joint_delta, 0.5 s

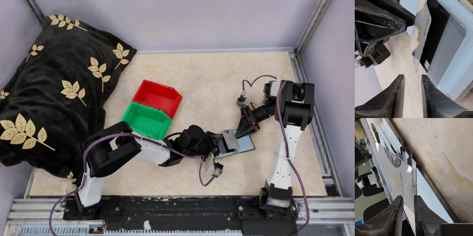R joints -11 141 91 -85 -53 -50, 289 -238 20, -28 87 -41, 8 -40 -91, 12. L joints -62 117 55 34 10 87, 253 -155 55, 25 -84 -47, -28 41 -87, 16. Camera -161 -34 953, 49 4 -87, 0 -100 -4

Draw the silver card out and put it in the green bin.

R500500500500500500499 L494556509558501583499
